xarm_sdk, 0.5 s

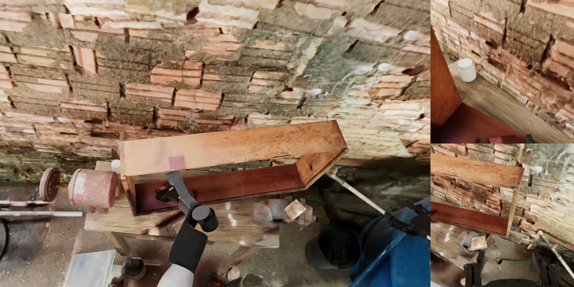R 360 -430 437, 76 30 -58, 37 -93 0, 70. L 579 201 57, 64 49 -59, 61 -79 0, 69. Camera 158 180 1179, 47 -14 -87, -6 -99 13
right.set_servo_cartesian([360.0, -429.7, 437.4, 179.8, -54.9, 22.0])
right.set_gripper_position(850)
left.set_servo_cartesian([579.1, 201.0, 57.3, -179.9, -53.7, 37.6])
left.set_gripper_position(832)

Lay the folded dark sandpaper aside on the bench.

left.set_servo_cartesian([579.4, 201.2, 56.7, -179.9, -53.7, 37.4])
left.set_gripper_position(439)
